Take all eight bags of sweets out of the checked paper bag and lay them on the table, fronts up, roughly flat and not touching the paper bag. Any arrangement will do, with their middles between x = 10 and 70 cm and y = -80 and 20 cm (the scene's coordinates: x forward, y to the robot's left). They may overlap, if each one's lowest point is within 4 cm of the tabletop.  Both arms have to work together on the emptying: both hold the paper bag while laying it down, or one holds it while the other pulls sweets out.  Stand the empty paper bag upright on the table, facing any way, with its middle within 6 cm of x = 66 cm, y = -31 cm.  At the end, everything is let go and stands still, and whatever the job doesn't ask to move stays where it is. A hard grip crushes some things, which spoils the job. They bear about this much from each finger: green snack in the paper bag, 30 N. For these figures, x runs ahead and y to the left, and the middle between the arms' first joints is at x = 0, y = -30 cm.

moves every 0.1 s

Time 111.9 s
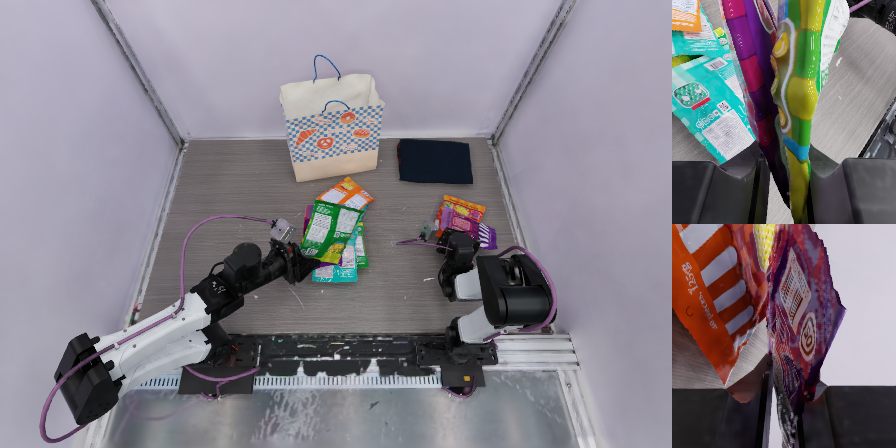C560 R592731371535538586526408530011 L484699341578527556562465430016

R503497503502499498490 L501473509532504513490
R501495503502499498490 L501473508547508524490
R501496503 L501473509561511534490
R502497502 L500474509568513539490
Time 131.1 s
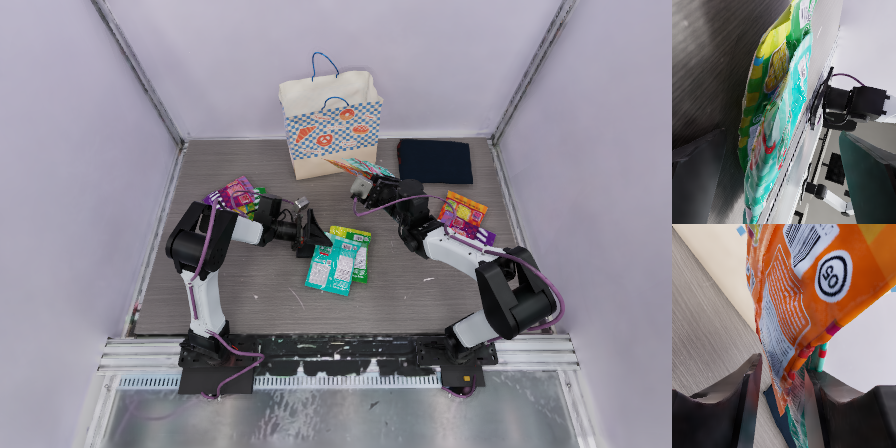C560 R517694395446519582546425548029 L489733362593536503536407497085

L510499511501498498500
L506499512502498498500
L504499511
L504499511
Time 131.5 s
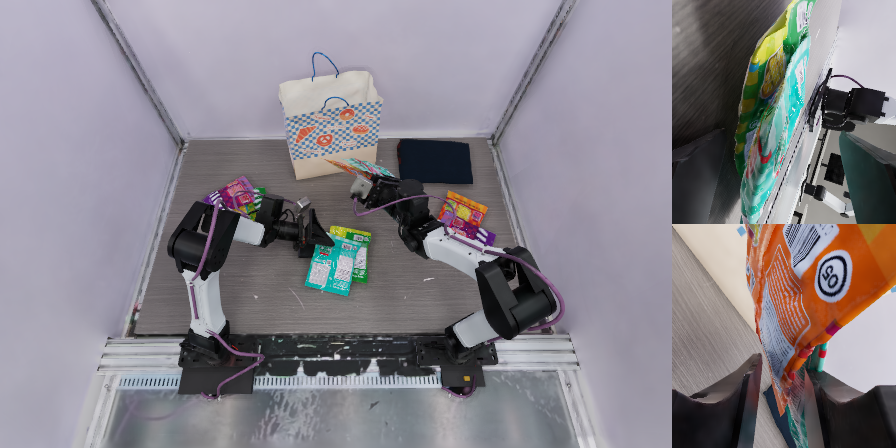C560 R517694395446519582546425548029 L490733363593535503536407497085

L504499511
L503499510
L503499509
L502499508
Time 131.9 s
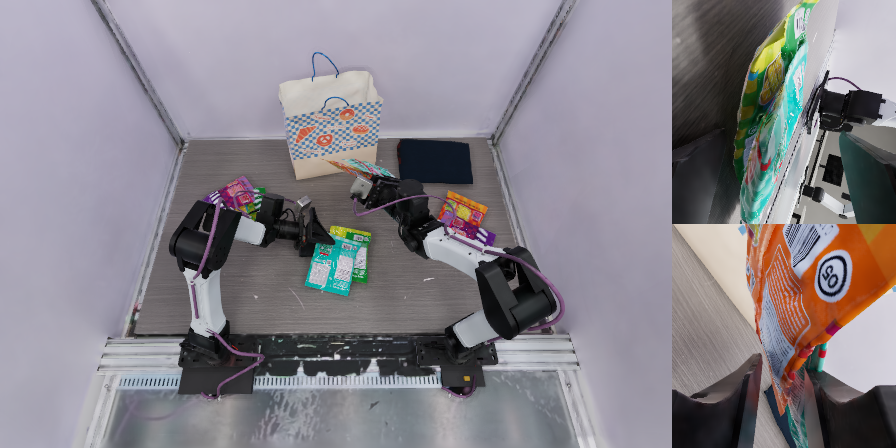C560 R517694395446520582546425548029 L491733364594534504534406498085

L502499506
L501499504
L500499502
hold
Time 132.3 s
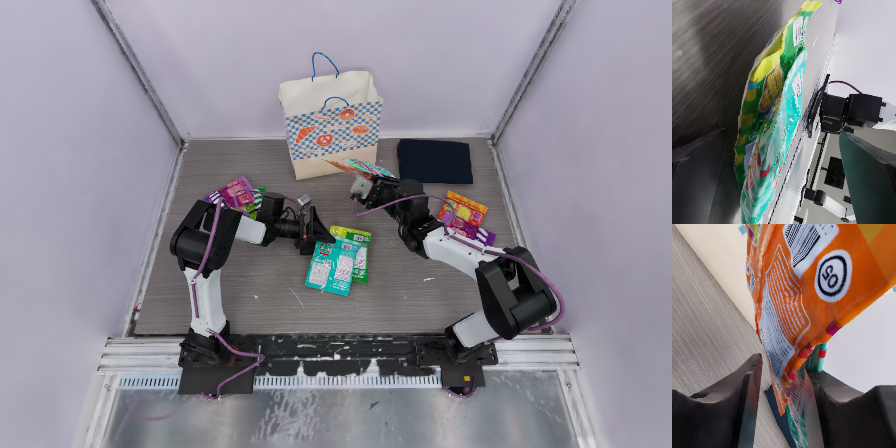C560 R517694395446520582546425548029 L491733365594534505534406497085

hold
L506500500
L510499500
L513499500
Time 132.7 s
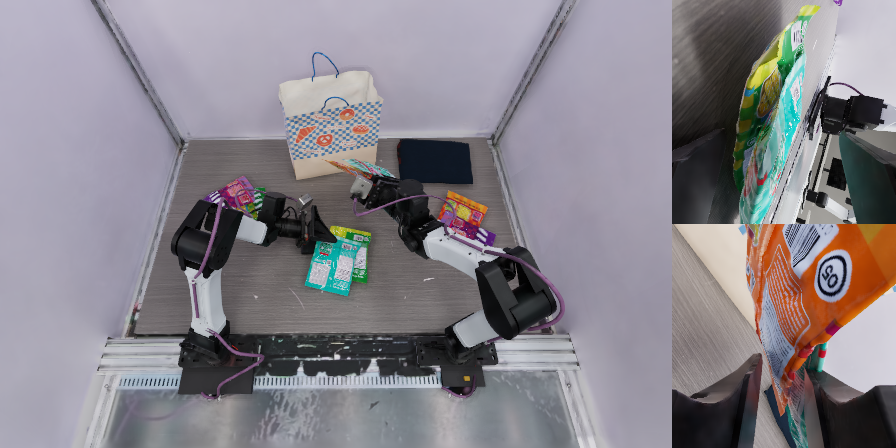C560 R517694395446520582546425548029 L493733366594534505535406495085

L512500500
L510500500
L509500501
L509500500
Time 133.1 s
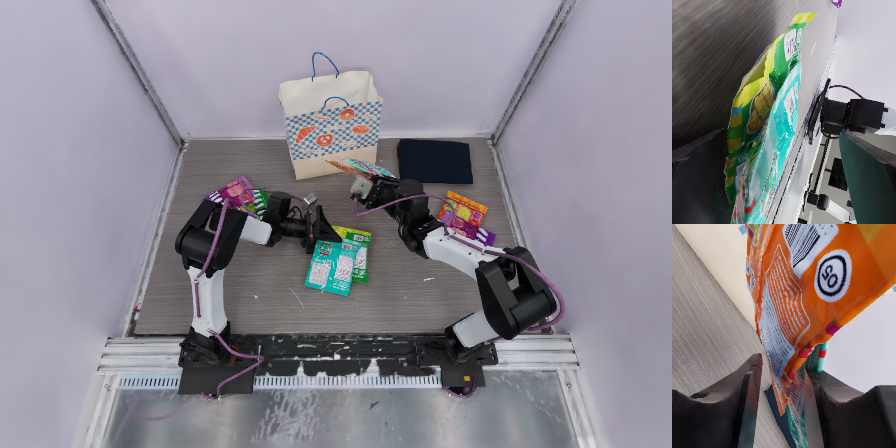C560 R517694395446520582546425548029 L496733366594534505535406495085

L509500499
L506500499
L503500499
hold
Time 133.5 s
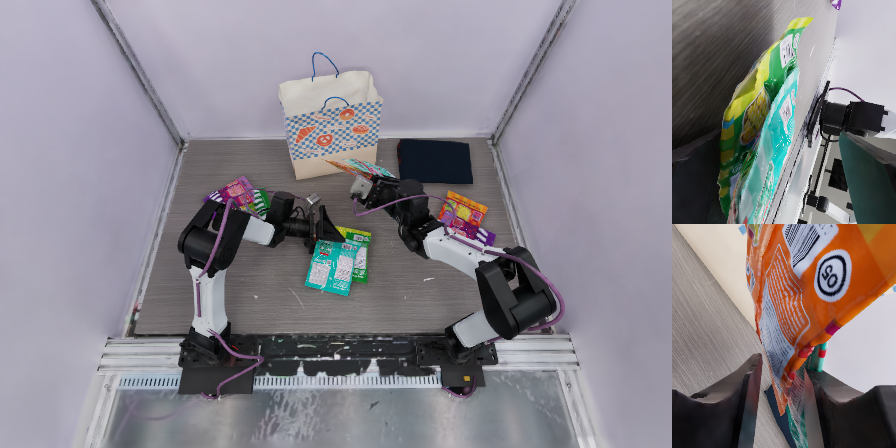C560 R517694395446520582546425548029 L498733366594534505535406495085

hold
hold
L512500495498500500460
L524500491498500500460
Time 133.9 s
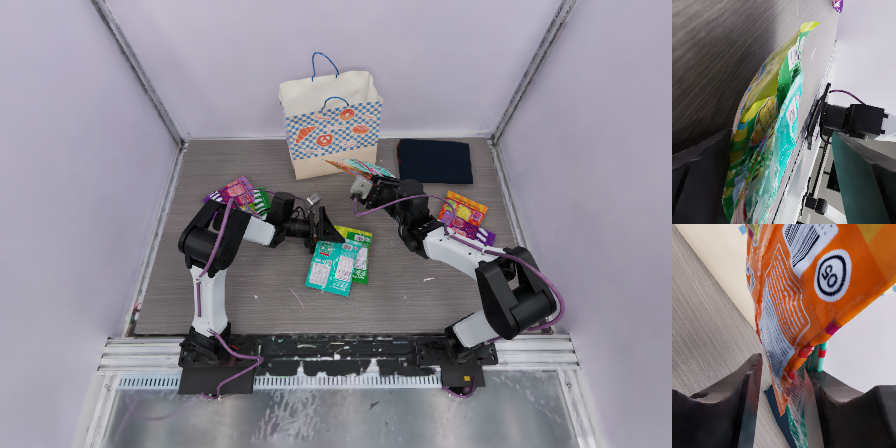C560 R517694395446520582546425548029 L499734366593536506536407497060

L522498491499500500460
L516492494500501498460
L505489501502500497460
L500489506502499497469
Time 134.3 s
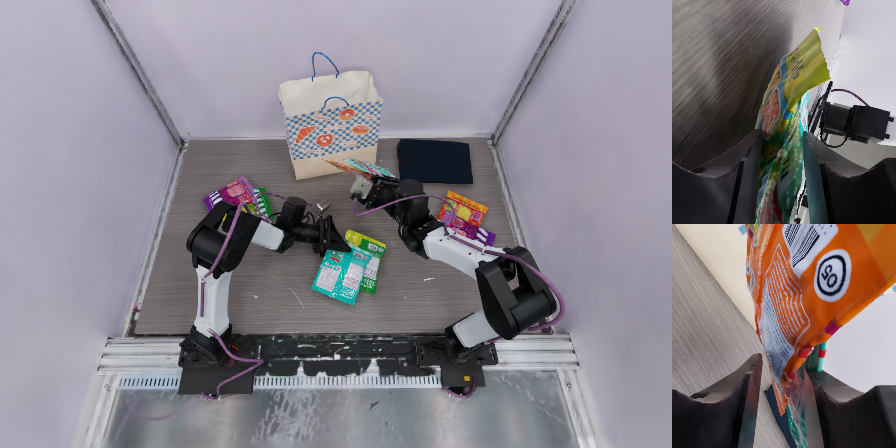C560 R517694395446520582546425548029 L505736362593537503537407498030

R508508500501505494490 L499490505502499497471
R516517499501510487490 L499490505503499497472
R523524499502514482490 L485486504503500497472
R527531497501517479490 L470482503
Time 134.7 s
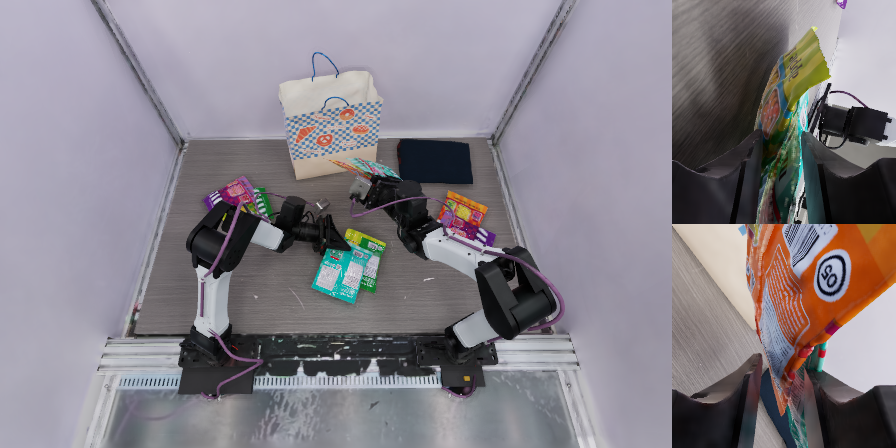C560 R520696396453521586544421543029 L503735364593536505536407498029

R525532496499514481490 L467481501
R527533496500515480490 L461477494
R529530496501516479490 L462475486500505498490
R526526496501514482490 L469477479498507497490
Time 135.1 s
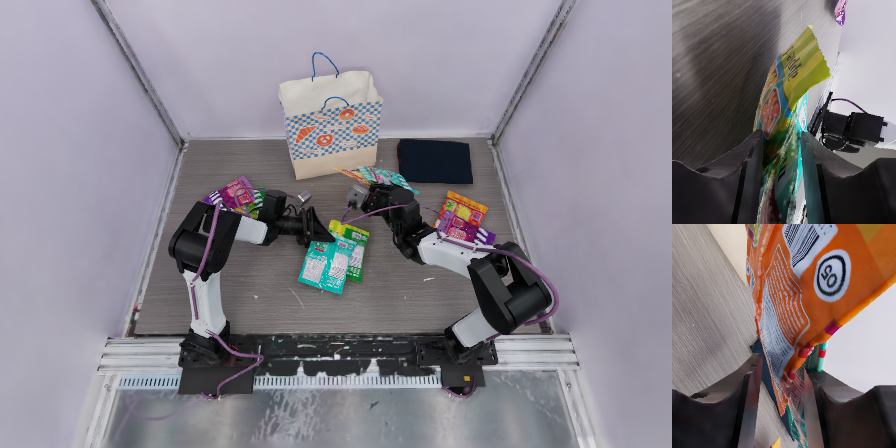C560 R525704395468529590534415540029 L491731369592538512539408497028

R526531496502513481490 L467476478497508496490
R528533497503513480490 L465475477497508496490
R526529497503511482490 L469477476496508496490
R523532496502508483490 L471467477500505494490
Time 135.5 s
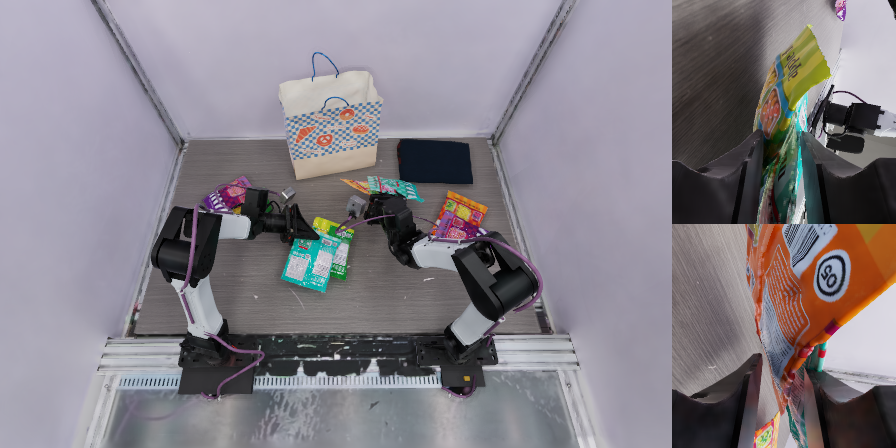C560 R531716395481535592523411538029 L480728369591540514540409496028

R520531496502505486490 L475458478503503493490
R516527497503504488490 L480457477504503492490
R516533497502502488490 L486451479507501491490
R517536496502501488490 L492451479509498491490
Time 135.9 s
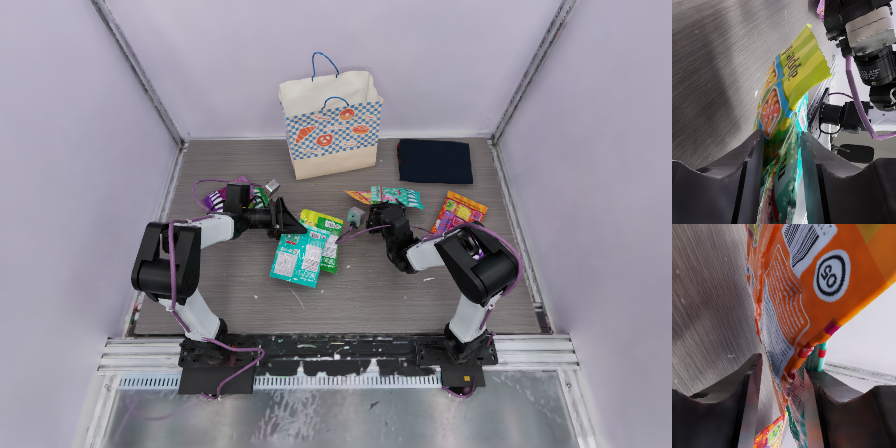C560 R534727394485537592514409539029 L473716369591536522539409488028

R515527497503501491490 L497461479506499491490
R513515497503502493490 L499458484507498491490
R512507496501502496490 L500460491508496492490
R512505495500503496490 L499463491508495493490
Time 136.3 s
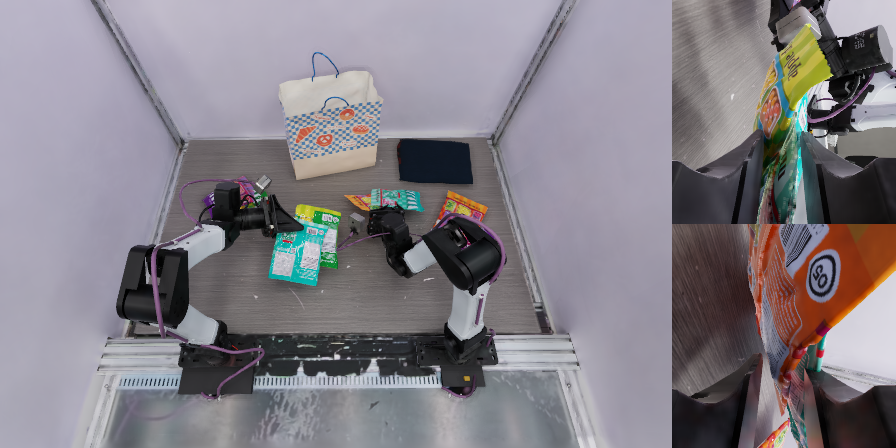C560 R535731395485535592510407537028 L472705366591529529535408481028

R512505494500503496490 L499472491506497494490
R511505494499503496490 L499476494505497495490
R511505494499503496490 L499482496504497496490
R510505495499503497490 L498484495503496497490
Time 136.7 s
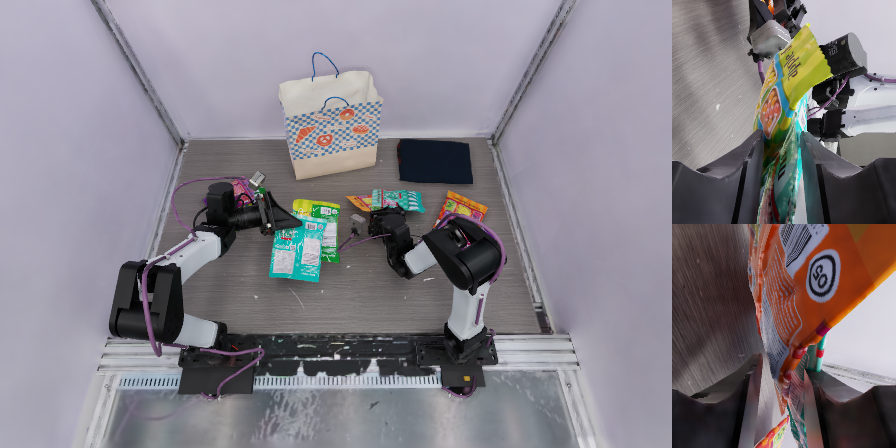C560 R536731394486535593508407536028 L472699366591523535533409476027

R508504496499502498490 L498484495504496497490
R506504498 L499484495504497497490
R504503499 L499486495504497498490
R502503499 L499487495503497498490
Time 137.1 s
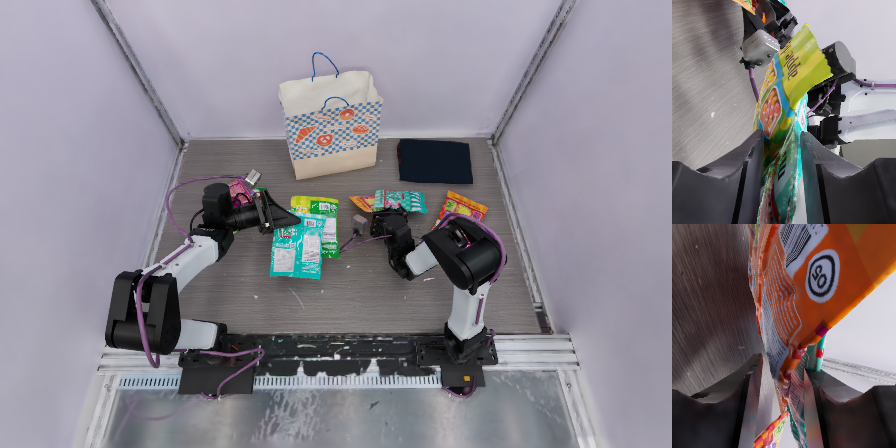C560 R537731394488535593508407536028 L472695366590521539533409473027

R501503499 L499487495503498498490
R499503499 L499489495503498498490
R499503499 L500493495523504507490
R499503499 L500496495543508517490
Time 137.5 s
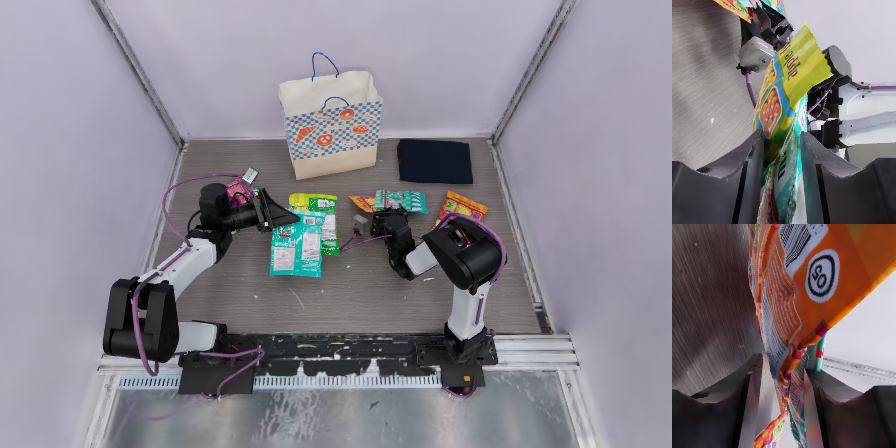C560 R538731394488535593508407536028 L471692366589519542535413466027

R499503499 L500497495561512526490
R499503499 L501498495570515531490
R499502499 L502501495574516534490
R499502499 L501504496575516536490
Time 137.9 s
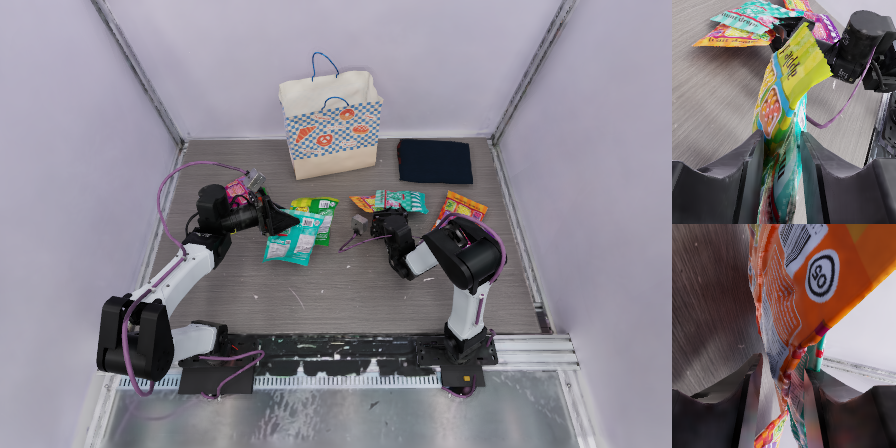C560 R538731394488535593508407536028 L471690366589517542545462419027

R499502499 L499506497576515536490
R499502499 L499506498577515537490
R499502499 L498504500578515537490
R499502499 L499502501580515537490
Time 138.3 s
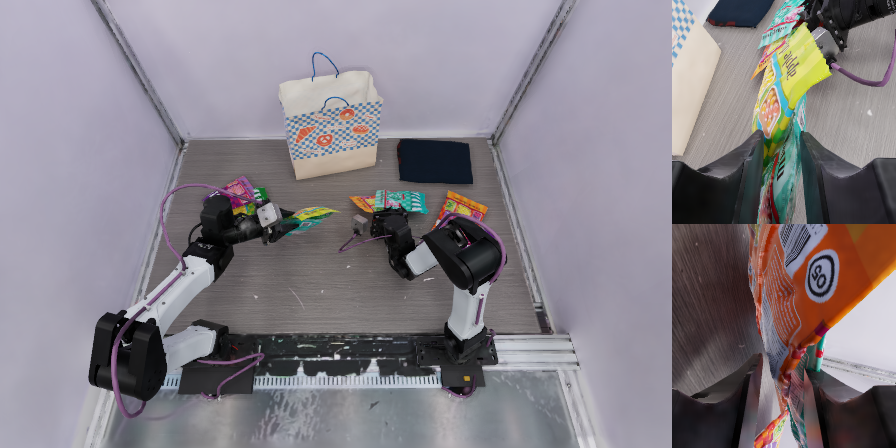C560 R538731394488535593508407536028 L471692365589519540532537413027

R499502499 L499499502560511527490
R499502499 L499496502540507517490
L500491503524504508490
L501490502516502504490
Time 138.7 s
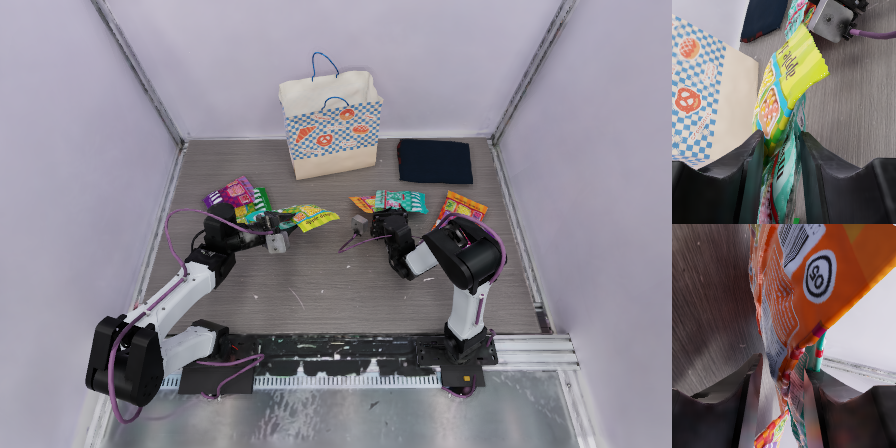C560 R538732394488535593507407536028 L471693365589521540516568429027

L502491500512502502490
L502491499510502501490
L502492499508502500490
L501493499505501500490
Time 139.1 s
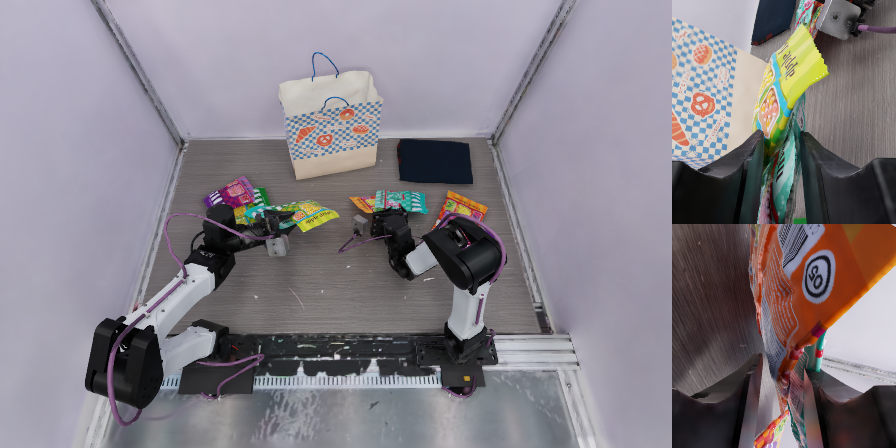C560 R538732394488536593507407536028 L470692366589520541514574434027

L501496499
L501499499
hold
hold
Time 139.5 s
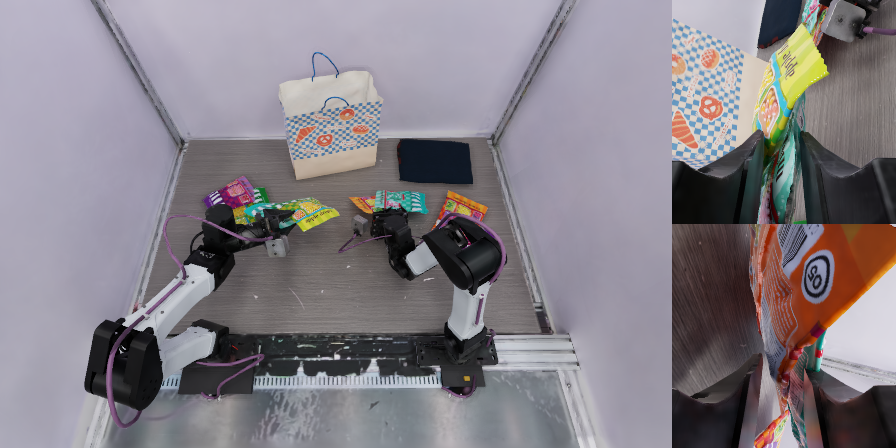C560 R538732394488536593507407537028 L471690366589519541514576436027

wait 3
R500499500500500500533
R500498500500500500533
R502496485500500500530 L499508499501497504490
R504491472 L498515499504494509490
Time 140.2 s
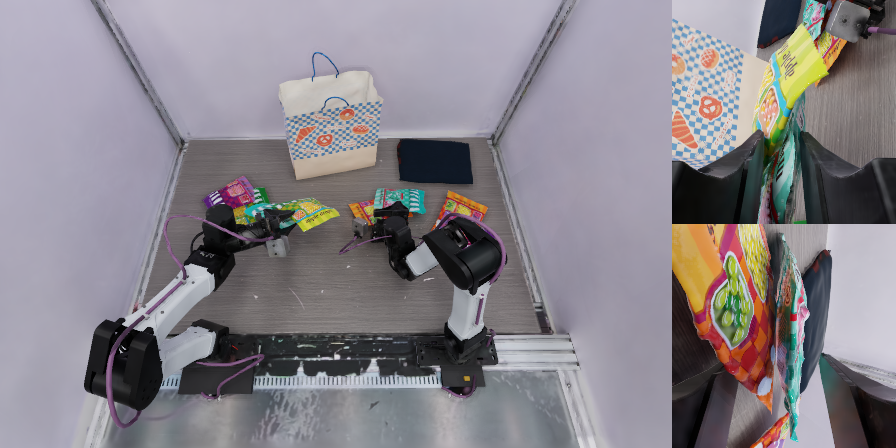C560 R539734391489539591506409540060 L471691365589519542513576437026

R505486466503501501500 L496519499505492511490
R502469470505503505500 L492521501507490514490
R502458476505505509500 L489522504508488516490
R506460479503506510500 L488520505508488515490
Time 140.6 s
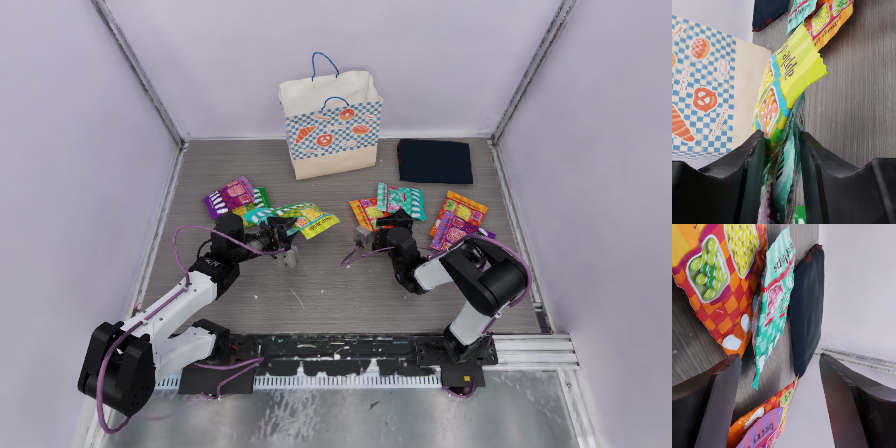C560 R538725382486535593512408537060 L471697364584527548508581441026

R508462483500507511500 L488521505508487516490
R508469487495508511500 L488522505509487517490
R507475490493508510500 L488520505509488516490
R503467494494508512500 L486524506510488517490
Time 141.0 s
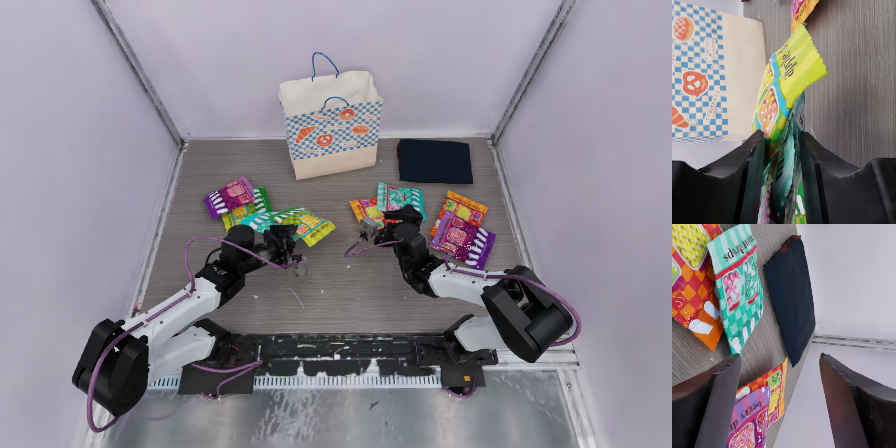C560 R539713378487533593527410535060 L470705362575536555499584446026

R501461496495507514500 L485526508511488517490
R501462495495507513500 L486525509512489516490
R502475496495505508500 L488528510512492514490
R502490497496504503500 L491524510511495511490
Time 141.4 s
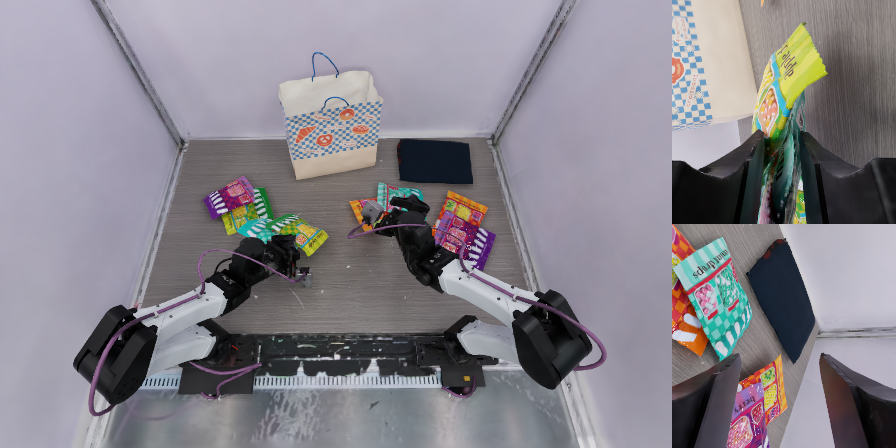C560 R539700377487533594541416535060 L468717361565545561488586450026

R502503498496502499500 L493519511511497508490
R501503499497502498500 L495506512511497505490
L498500511511498503490
R500497502 L499497511511499502490
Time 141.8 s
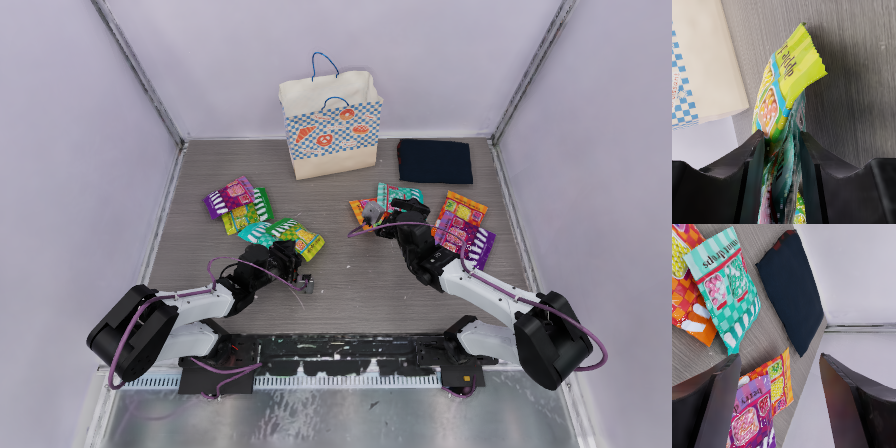C560 R539703376488537592541417538060 L466724362562547563483586453026

R499495503 L499500509509499502490
R499494503 L498504507507499502490
R499495502 L498503506506499502490
R499497501 L498502506506499502490
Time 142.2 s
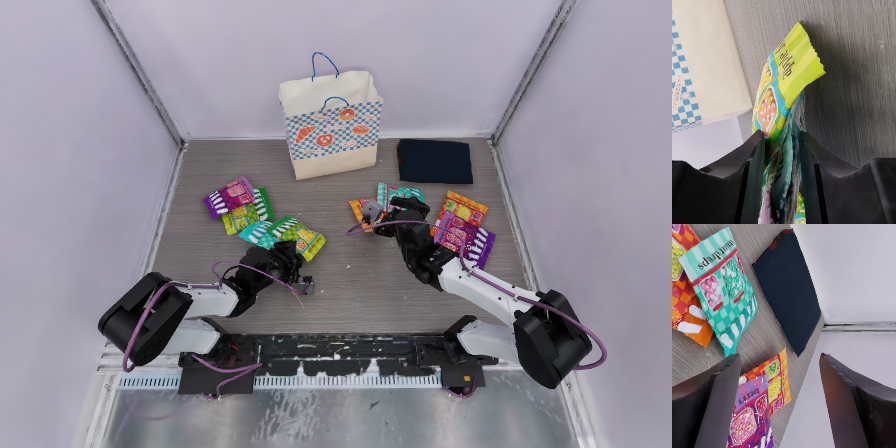C560 R539701377489536593541417537060 L466727363562545564481588456026

L497504505505500502490
L497506504504500503490
L497506503503499503490
L497505502502499502490
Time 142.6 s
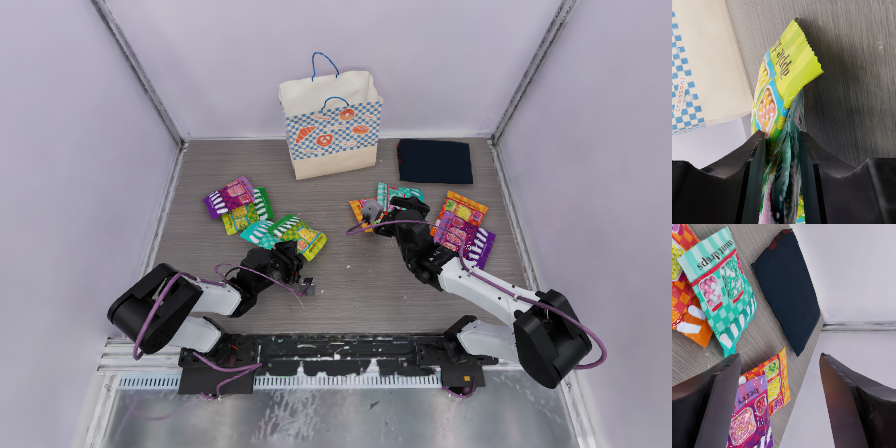C560 R539701377489536593541417537060 L467728364562544565480589459025

L497503501
L496502501
L497502501
L496502502
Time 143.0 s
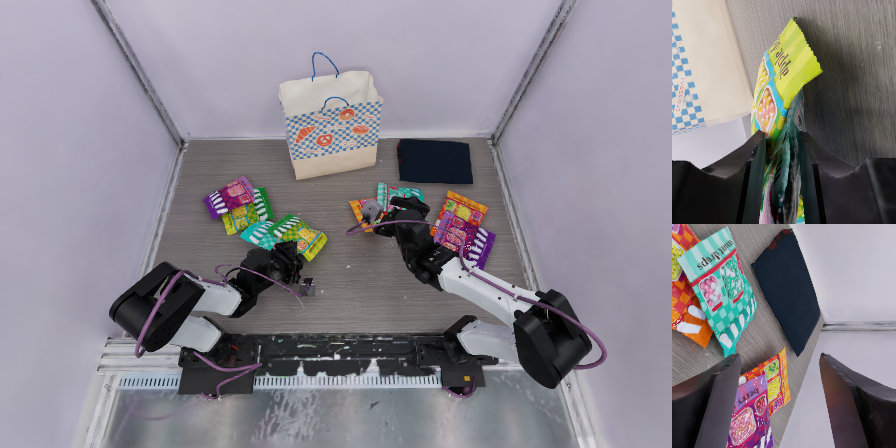C560 R539701377489536593541417537060 L467728364562544565480589459025

L497502501
L497502501
L497502501
L498501501
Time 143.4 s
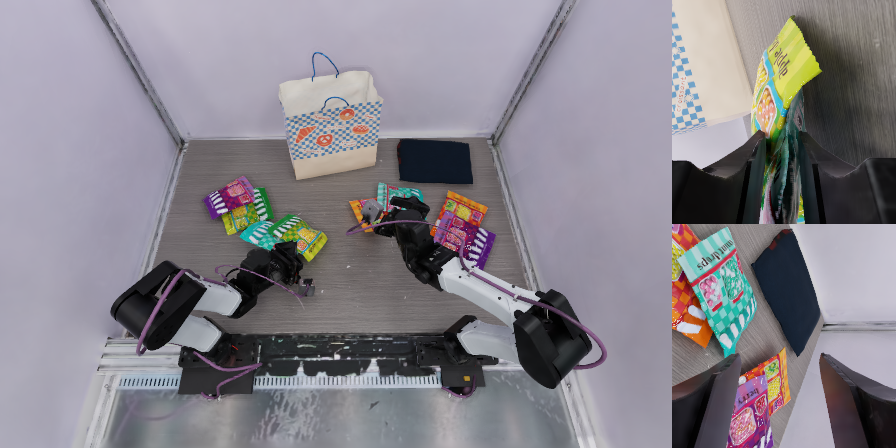C560 R539701377489536593541417537060 L466728364562544565479589460024

hold
hold
hold
hold
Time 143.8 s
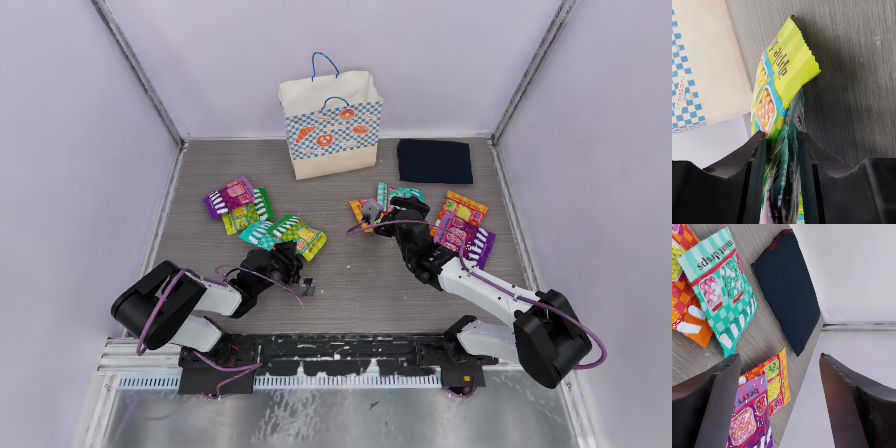C560 R539701377489536593541417537060 L466728364561544566479589460024

hold
L500499500500500500538
L500498500500500500538
L490496489498500502533
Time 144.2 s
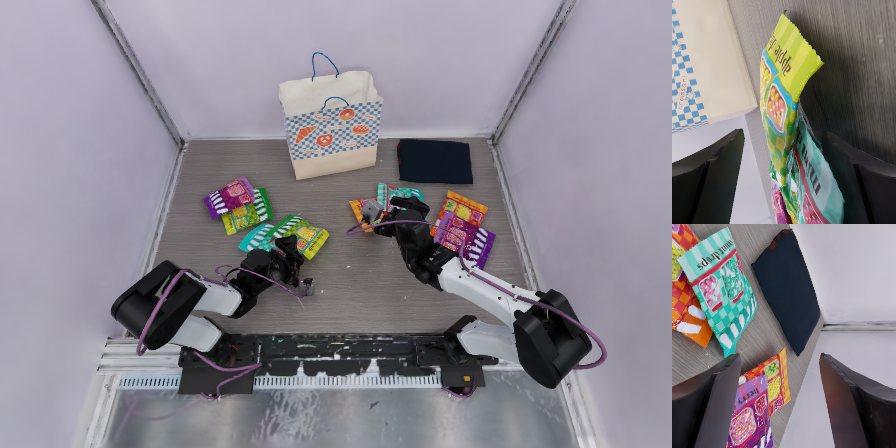C560 R539701377489536593541417537060 L466728364561543566479590461060

L480496477495500503500
L474497470494500504500
L472491467488498502500
L473490465482497500500
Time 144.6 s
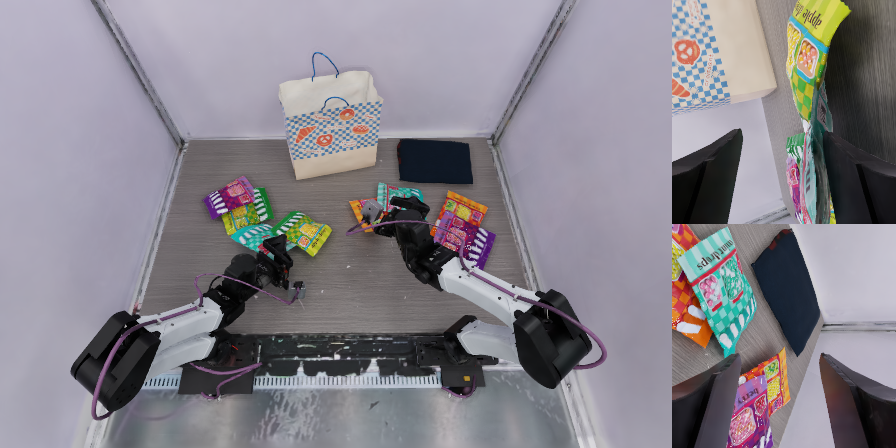C560 R539701377489536593541417537060 L459718359560539570482592465061

L479480469477495494500
L487469476475494488500
L494465481473493484500
L495473480470493483500
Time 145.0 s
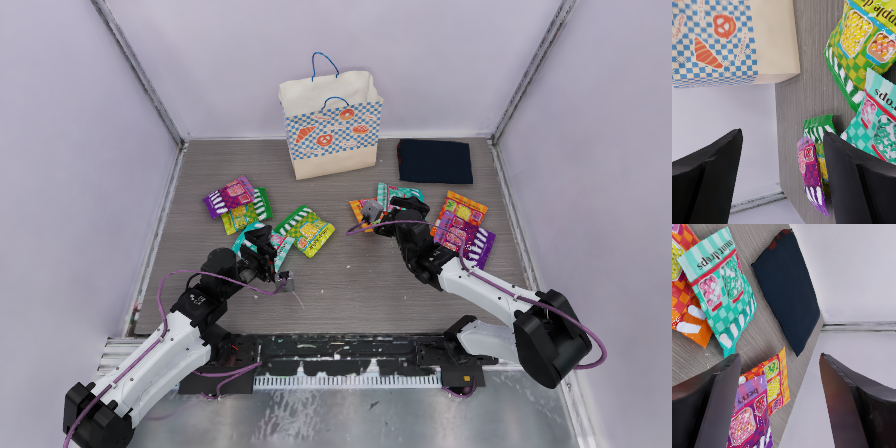C560 R539701377489536593541417537060 L455698356560533573498592460061

L496493480473495488500
L498507483478497493500
L499520485482499497500
L500521487485501499500
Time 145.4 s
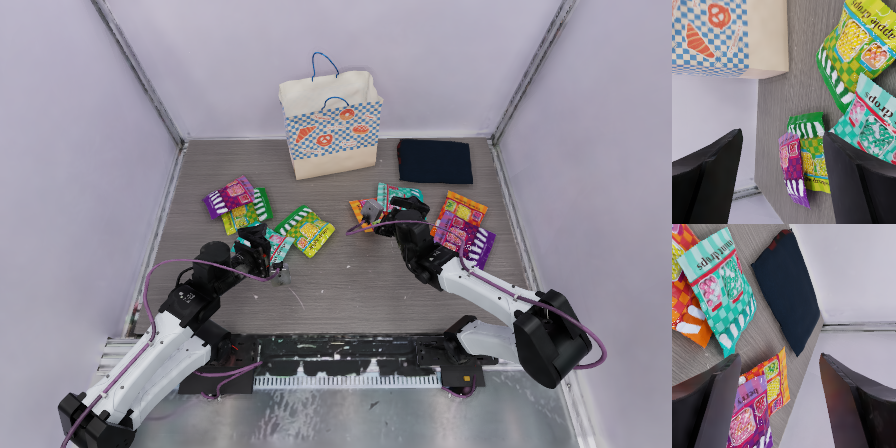C560 R539701377489536593541417537060 L454694354560537571507586450061

L501516489488501499500
L501513490490501499500
L501510492492501499500
L501506494494501500500
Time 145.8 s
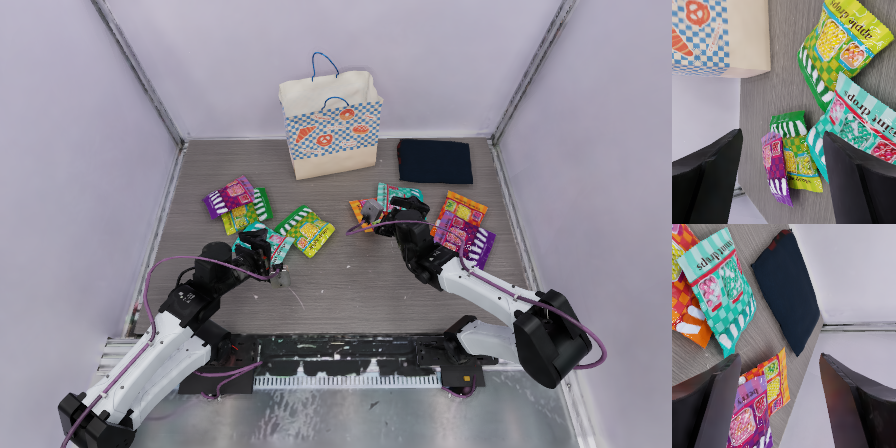C560 R539701377489536593541417537060 L454698352560542568507582443061

L501502497497501500500
hold
hold
hold
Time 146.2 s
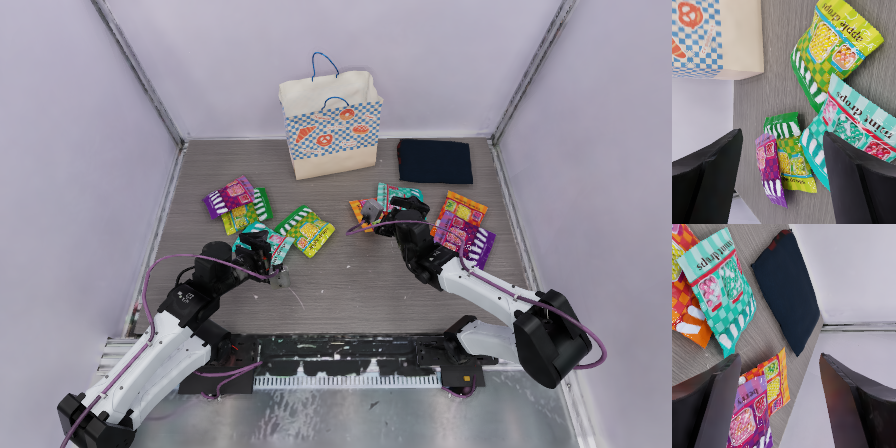C560 R539701377489536593541417537060 L454698351561543566507581441061

hold
hold
hold
hold
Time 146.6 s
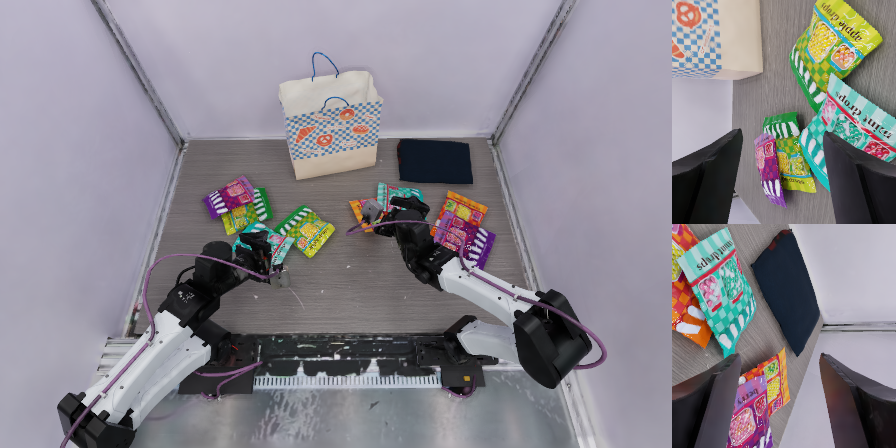C560 R539701377489536593541417537060 L454698351561543566507581441061

hold
hold
hold
hold
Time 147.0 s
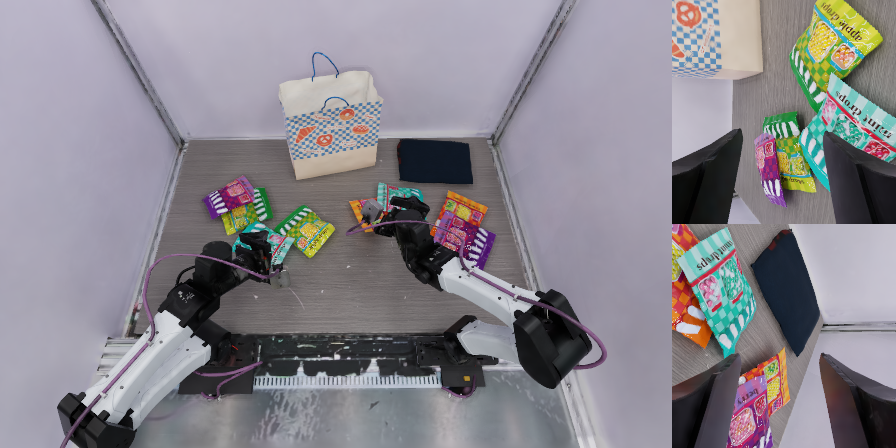C560 R539701377489536593541417537060 L454698351561543566507581441061

hold
hold
hold
hold
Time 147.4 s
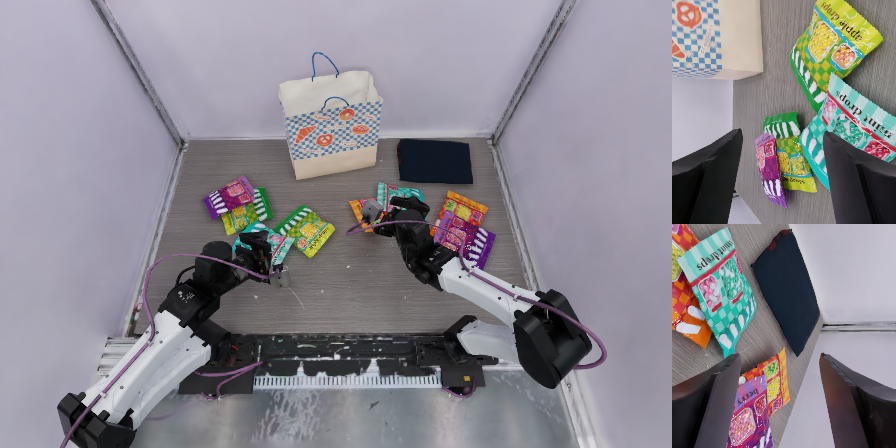C560 R539701377489536593541417537060 L454698351561543566507581441061

done
